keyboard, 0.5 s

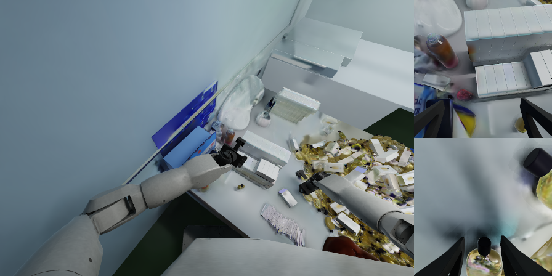R 638 980 214, 7 100 -4, 92 -5 39, 41. L 166 727 352, 45 71 53, 76 0 -65, 90. Base. Camera 999, 1 85 53, 100 -1 0

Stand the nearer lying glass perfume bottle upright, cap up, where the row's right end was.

R> d2 f2 s2 j1 x30
